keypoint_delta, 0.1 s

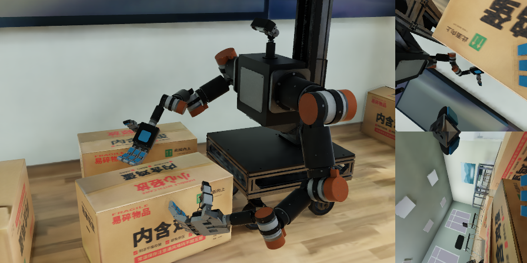R -332 657 1767, -22 -60 -77, -18 -75 63, 141, tips -102 -34 150, -163 -200 128, -135 -219 125, -106 -238 122. L 4 744 1340, 7 -41 91, -50 78 39, 143, tips -104 36 147, -155 202 129, -126 220 127, -94 234 127. Camera 1111, 0 34 94, 100 0 0

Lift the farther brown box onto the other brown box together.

R492497498538523496554494478t500500500i501501501m500500500r500500500 L500500500498503502503497498t500500500i500500500m500500500r500500500
